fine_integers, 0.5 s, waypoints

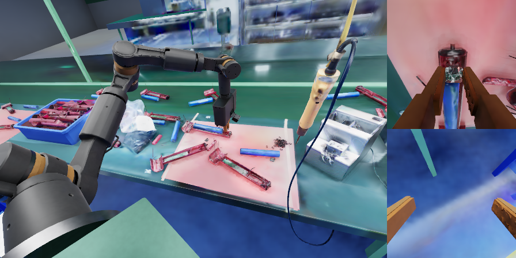R 571 -439 -232, 66 -3 -75, -4 -100 1, 72. L 611 432 55, 0 0 -100, -95 -30 0, 15. Base. Head 46 42. Camera 127 39 554, 49 62 -61, 70 -70 -15
57081,-43854,-23151,29185,-603,11040,7200,61146,43211,5530,-25281,18617,42,1543,0,0,0,8084,7316

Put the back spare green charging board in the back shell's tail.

57095,-43839,-23146,29195,-597,11021,7200,61261,43279,3537,-25268,18659,-8,1360,-2,1,0,8081,7312
